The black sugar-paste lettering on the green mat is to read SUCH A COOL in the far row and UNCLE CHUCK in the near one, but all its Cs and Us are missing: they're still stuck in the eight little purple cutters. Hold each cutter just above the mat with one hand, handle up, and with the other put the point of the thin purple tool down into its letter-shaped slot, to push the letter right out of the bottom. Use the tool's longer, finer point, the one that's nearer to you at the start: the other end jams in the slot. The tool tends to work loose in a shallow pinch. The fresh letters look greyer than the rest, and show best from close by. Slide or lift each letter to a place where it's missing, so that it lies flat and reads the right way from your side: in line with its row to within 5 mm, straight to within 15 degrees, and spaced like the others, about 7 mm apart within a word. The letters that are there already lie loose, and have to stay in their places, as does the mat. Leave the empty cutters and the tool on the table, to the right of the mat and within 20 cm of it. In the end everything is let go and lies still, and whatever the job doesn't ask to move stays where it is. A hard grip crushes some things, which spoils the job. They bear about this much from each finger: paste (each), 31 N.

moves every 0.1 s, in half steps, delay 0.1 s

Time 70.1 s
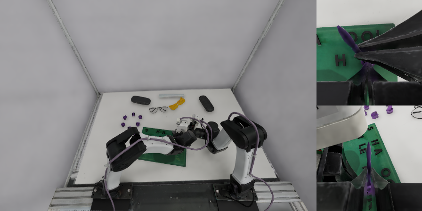C549 R526686358406509532533523591006 L527695352517565574597501477001

R502522498494502498495 L500494500
R502524496490502495495 L502494500
R504530494488502493495 L502496500
R506536492486502493495 L502496500
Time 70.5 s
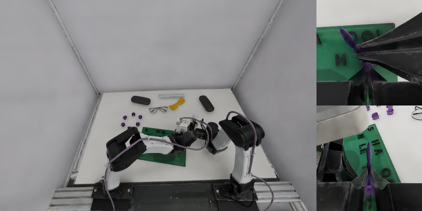C549 R526686358405508532533522592006 L527695352516565575597502477001

R506538492484502493495 L502496500
R509544490482502491495 L504490500
R509550486478502491495 L504486502502500496500
R509552486479502489495 L504484504
R509556484477502489495 L504486504
R511562481473502487495 L504486504
R511564481473502487495 L506486502
R511564481473502487495 L506484502
R511566481473502487495 L506486502
R511568479471502486495 L506486502
R511568479471502486495 L506486502
R511570479471502486495 L506486502
R513572479469502486495 L504486502
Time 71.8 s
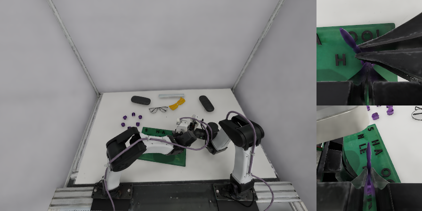C549 R526686358405507532533522592006 L527695352516565575597502477001

R513574477469502484495 L504488502
R500500500500500500495 L500500500500500500500
L500500500
hold
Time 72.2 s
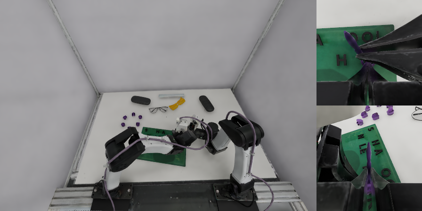C549 R526686358405507532532522592006 L527694352516564575597501477001

R500506500
R500488500
R500470502
R502448508
R503428514
R504422532 L496504498
R507430550 L496506498
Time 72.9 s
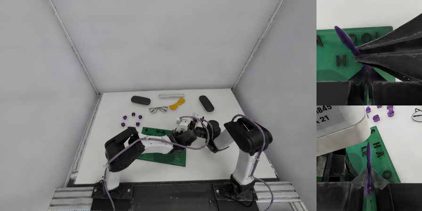C549 R526681358406509532533524591006 L527693352517564575597501477001

R509452555498496500495 L496506498
R510470545494492498495 L496506498
R536480532490492497495 L496506498
R561486525490496497495 L496506498
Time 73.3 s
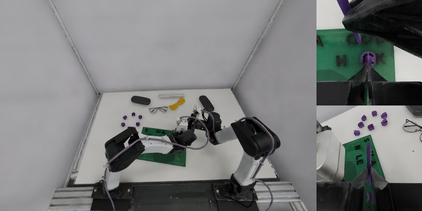C549 R528675366406509532533525591006 L527693352517564575597501477001

R559488517492498498495 L496506498
R565480517496500498495 L494498496
R563466517502498500495 L490490495498500506500
R577458524504502500495 L488482493498500506500
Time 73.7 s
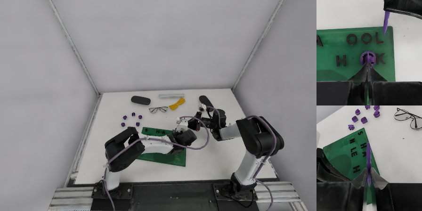C549 R538678369407514533536534587006 L527693352517564575597501477001

R563460521508502500495 L488482495498500506500
R561460523508502500495 L498464498
R561458523510502499495 L506450502500502500500
R547458523510500499495 L508456502
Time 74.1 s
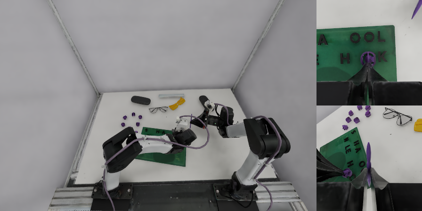C549 R548676372408515537540536584006 L526690352516564575597502477001

R533460516512500499495 L531466490500512500500
R506464502510494501495 L553482477498522502500
R498468498510492501495 L578496464498530506500
R496468500512492501495 L595508453496536506500
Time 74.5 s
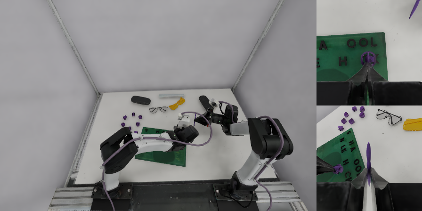C549 R554675375410515540543536583006 L531682352521562575597499474001

R496466502512494501495 L589526453495534510500
R498468502512494501495 L583540454493532512500
R498476502510496499495 L582538458495532512500
R500488502 L582530462496530508500
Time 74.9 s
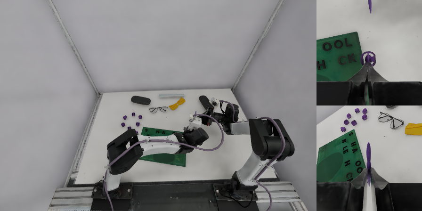C549 R554672375409513538541533585006 L544681347532562572592498461001

L584530462498528504500
R500506500 L578534466498526502500
R500506500 L562536473500520504500
R500506500 L541550480500514504500
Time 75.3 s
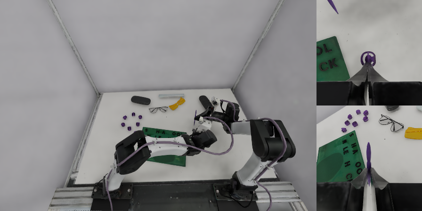C549 R554670375408513538540531586006 L555682344540562568587498451001

R502504500 L525554485500510504500
R502504502 L517558489498508502500
R502504500 L513558489498506504500
L507562486498506506500
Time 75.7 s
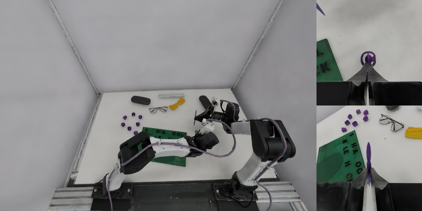C549 R554670375408513538540531586006 L558684343542561567586498448001

L501568486498506508500
L497570484495506510500
L493572484495506512500
L491574483495506512500
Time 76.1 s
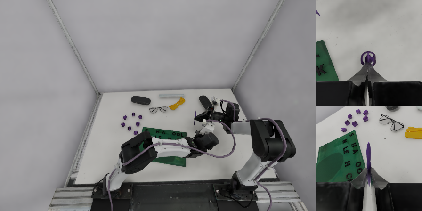C549 R554670375408513538540531586006 L559686343543561567585497448001

L491572483495506512500
L491568483495504512500
L493562484495504510500
L493556484495504510500
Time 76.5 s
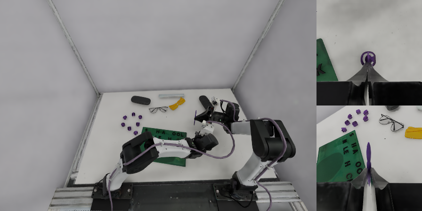C549 R554670375408513538540531586006 L559688343542562567585498448001

L493552484497504510500
L493552484497504510500
L493552484497504510500
L493550486495504510500
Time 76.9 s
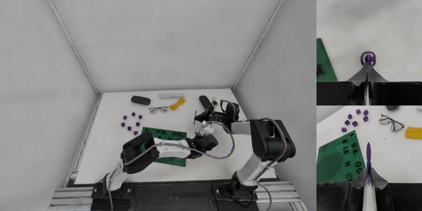C549 R554670375408513538540531586006 L559690343542562566585498448001

L495534490498504508500
L498512496
L502496500
L504490500
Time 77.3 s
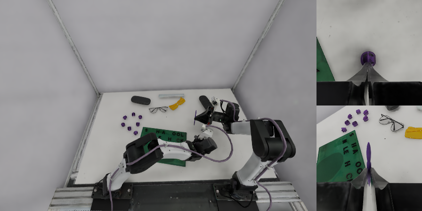C549 R554670375408513538540531586006 L557696341540565565584502446001

L504490500
L502492500
L502492500
L502492500
L502492500
L502492500
L502492500
L502492500
L502492500
L500494500
L500494500
L502494500
L500494500
L500494502
L500494502500500498532
L500494502500500498532
